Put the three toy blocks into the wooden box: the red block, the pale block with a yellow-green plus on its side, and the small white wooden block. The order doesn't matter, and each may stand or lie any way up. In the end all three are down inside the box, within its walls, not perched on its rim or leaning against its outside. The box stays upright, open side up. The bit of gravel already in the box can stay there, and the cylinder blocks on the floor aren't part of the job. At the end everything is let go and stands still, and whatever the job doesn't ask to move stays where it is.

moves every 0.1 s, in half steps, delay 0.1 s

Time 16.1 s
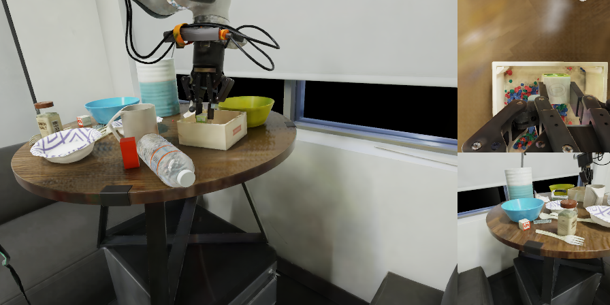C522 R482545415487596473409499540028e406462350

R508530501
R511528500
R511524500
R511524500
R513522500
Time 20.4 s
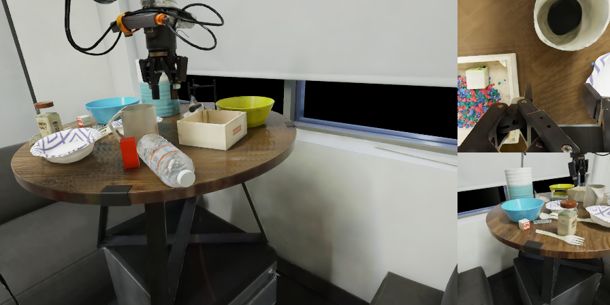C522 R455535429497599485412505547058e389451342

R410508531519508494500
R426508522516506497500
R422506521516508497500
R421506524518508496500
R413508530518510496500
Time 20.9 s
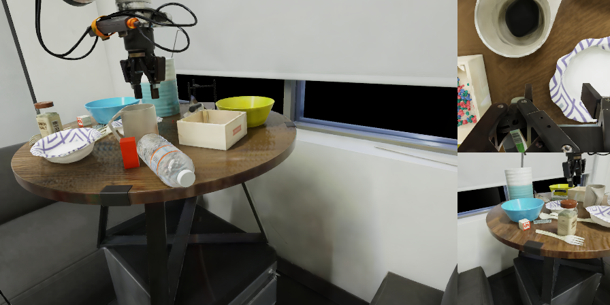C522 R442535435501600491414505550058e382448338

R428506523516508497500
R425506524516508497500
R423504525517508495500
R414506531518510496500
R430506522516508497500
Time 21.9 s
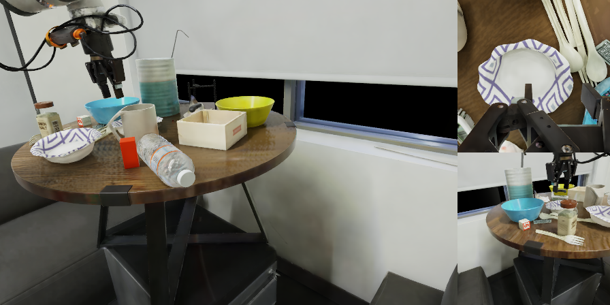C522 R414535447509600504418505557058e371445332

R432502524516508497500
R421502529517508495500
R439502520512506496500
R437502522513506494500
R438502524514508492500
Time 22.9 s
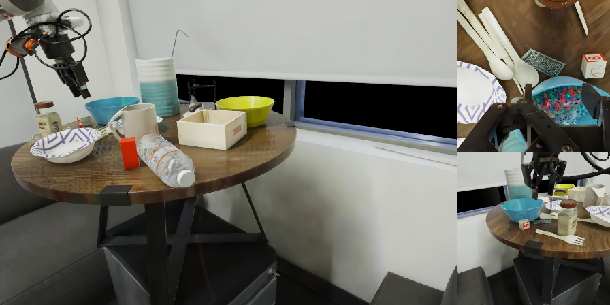C522 R386535458516597515423503564058e365445331

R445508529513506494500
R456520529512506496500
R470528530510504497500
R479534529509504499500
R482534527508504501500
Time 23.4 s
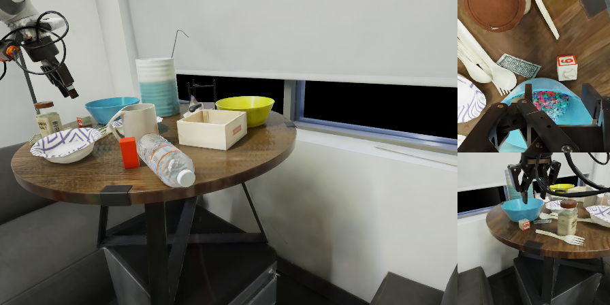C522 R376536462522595520425503567058e364445332

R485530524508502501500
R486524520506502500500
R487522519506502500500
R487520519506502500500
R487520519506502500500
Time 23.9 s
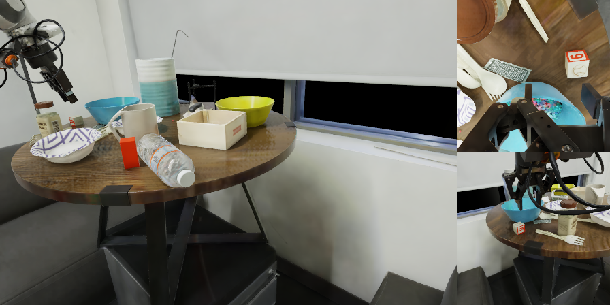C522 R374540464524595522427502568058e365446335

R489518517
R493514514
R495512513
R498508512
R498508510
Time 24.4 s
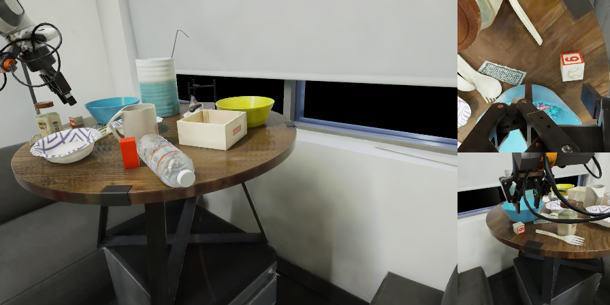C522 R372541465525594523427502569058e365446336

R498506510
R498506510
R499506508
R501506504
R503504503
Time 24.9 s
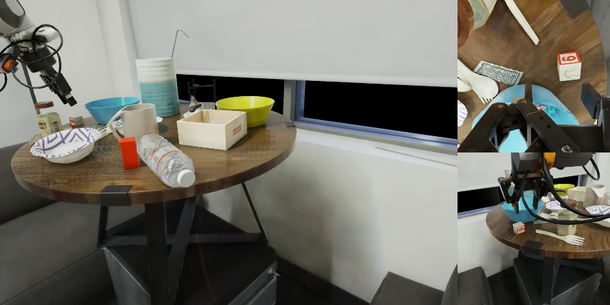C522 R371542467524594524427501569058e366446337

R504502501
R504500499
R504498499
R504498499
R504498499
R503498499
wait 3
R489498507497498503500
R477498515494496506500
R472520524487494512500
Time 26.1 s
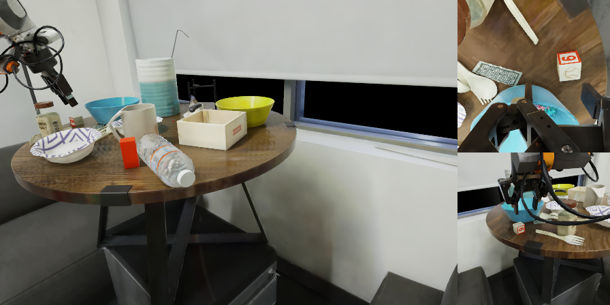C522 R372542467523594525427500569058e366447338

R469540527481490517500
R470548525479490518500
R475552523481492517500
R481546518484494513500
R483538513488494510500
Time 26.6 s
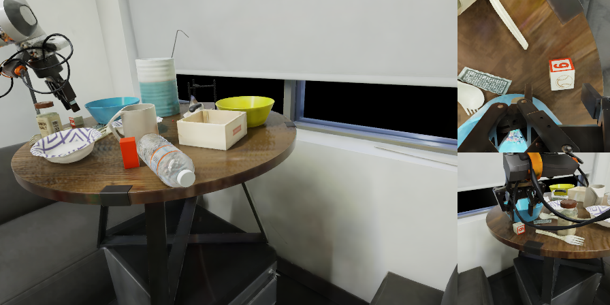C522 R370548471518596520426500567058e370448344

R486530508491496507500
R487524506494496506500
R489520507494496504500
R491518507496496505500
R492520510497496503500
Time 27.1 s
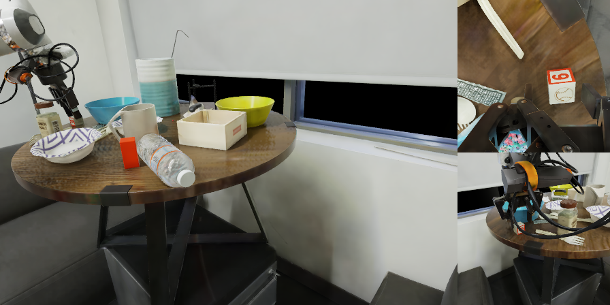C522 R369554471515597517425501566058e372450348

R492518510497496503500
R494514511497496503500
R494510511
R494506511497496501460
R494504511497496501460
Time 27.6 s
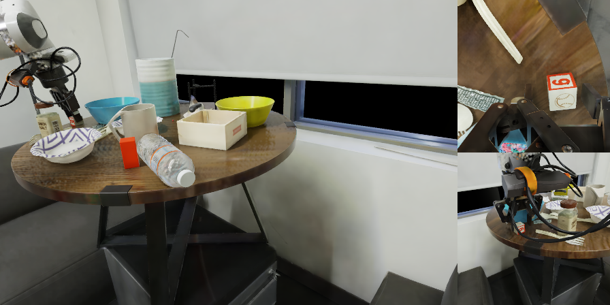C522 R369556472514598516425500567056e373451350

R495502509497496501460
R493502508497496501460
R494502506497496501464
R495504502497496501470
R496504499497498501470
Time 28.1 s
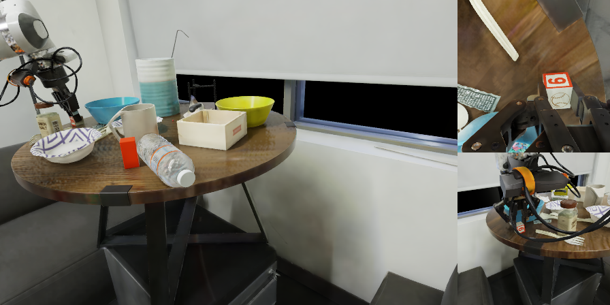C522 R369556473514598516424500566029e373451351

R497504497497500501470
R498504495
R498502495
R498502495
R498502495
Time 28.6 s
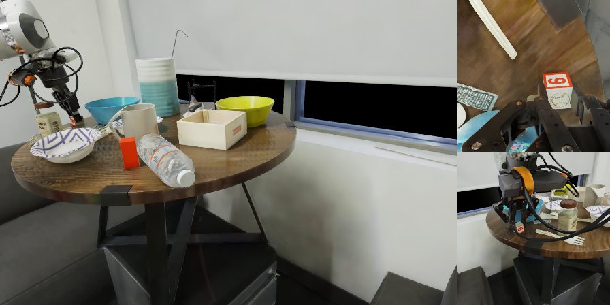C522 R368556473514598516424500565029e373452351

R498502495
R498502495
R498502495
R498504495
R499504496
R499504496
R499504496
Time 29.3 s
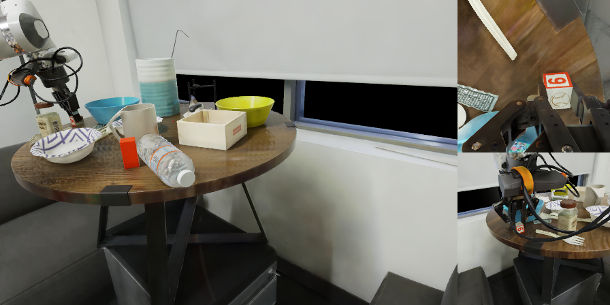C522 R368556473513598515424500565029e373451351

R499502496
R499502496
R499502496
R499502496
R499502496
R499502496
R498482493
R496462492
R495420490
R494378494
R508340495506498496490
R522320491508496495490
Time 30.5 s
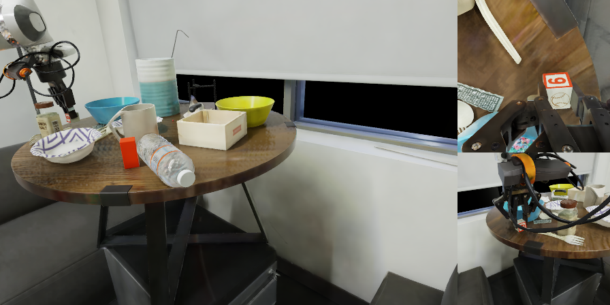C522 R367550470512599512424501565029e371450348

R525360494508496495490
R551402489510496497490
R576440485508496496490
R597458480507496498490
R583468483506498496490
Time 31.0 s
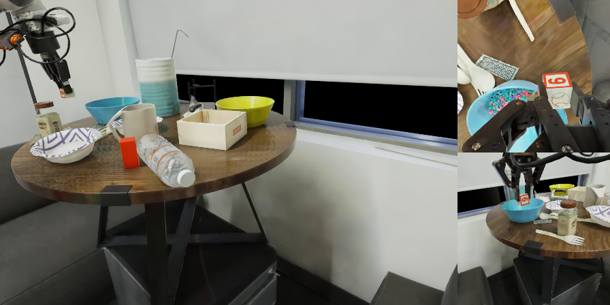C522 R372532467511599513422501562029e368447340

R582470479508498496490
R583470477508496495490
R593470472508494495490
R580470480510496495490
R582472479511496493490
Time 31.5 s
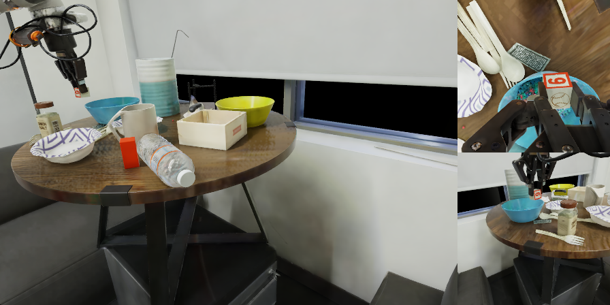C522 R386531462510599511420501560029e369446336

R586472480513496494490
R596474477513496494490
R581474483513498494490
R583472481511498493490
R586472480511496493490
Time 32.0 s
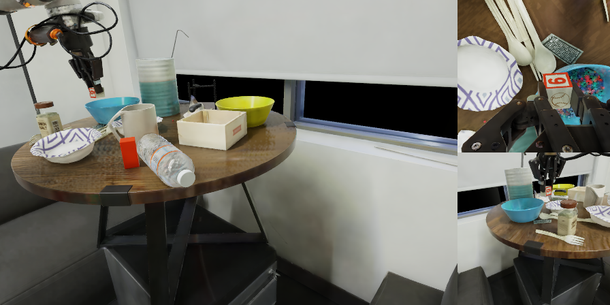C522 R400531456509599512418501558029e369445333

R596472477511496493490
R580472484511496493490
R583474483511496493490
R587474483512496491490
R597474478512496491490
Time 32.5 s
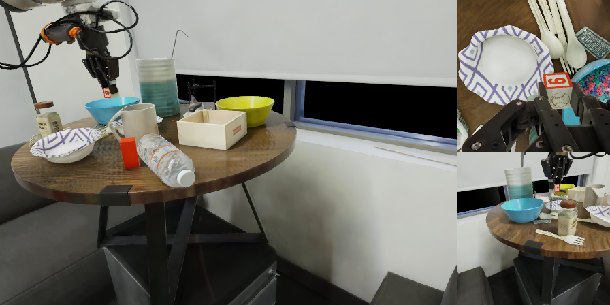C522 R413531452508599512417500555029e370445331

R581472483512498491490
R583472481511498493490
R588472481511496493490
R597472478510496491490
R583472483510496491490
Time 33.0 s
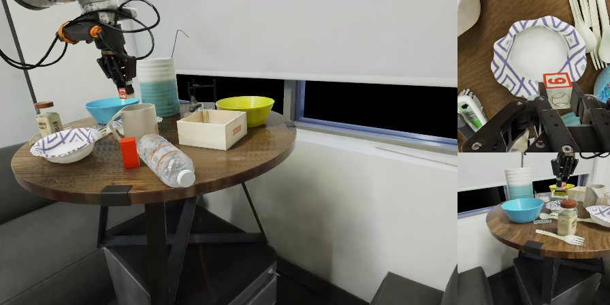C522 R426531446507599513415499553029e372445330

R585472484510496491490
R588474485509496493490
R600474483509496493490
R586474491509498493490
R592474493509498493490
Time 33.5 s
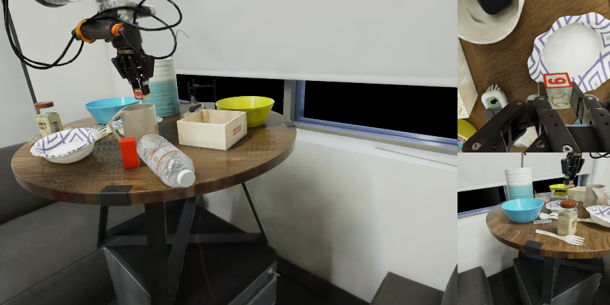C522 R439531440507599514413499550029e374445329

R598474495509496493490
R609474493509494493490
R596474499507496492490
R599476498507498492490
R601476496507496492490
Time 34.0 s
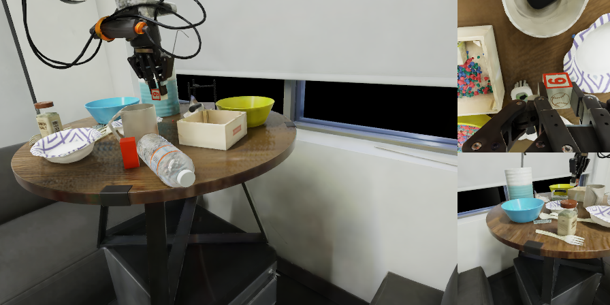C522 R452531434506599515412499547029e377446330

R611474494507496492490
R597474497507498492490
R600476494505498493490
R603476493505496493490
R606478490505496493490
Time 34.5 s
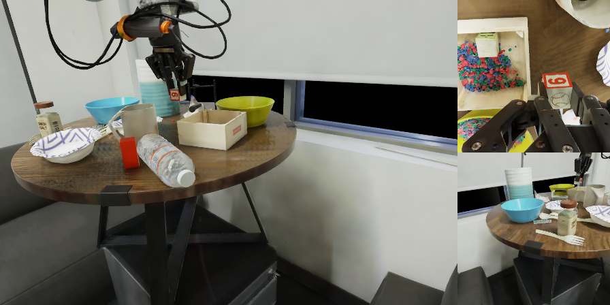C522 R466531430507598516411499545029e382447331

R594478492505496493490
R583488494504498495490
R571494498502498494490
R561498501502498494490
R557496502502498494490
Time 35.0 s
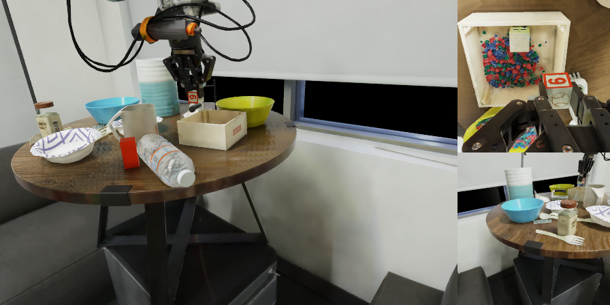C522 R477533427506598517409498542029e387448334

R554494503505500493490
R552490504505500493490
R552488504505500493490
R551486506505500491490
R551486506505500491490
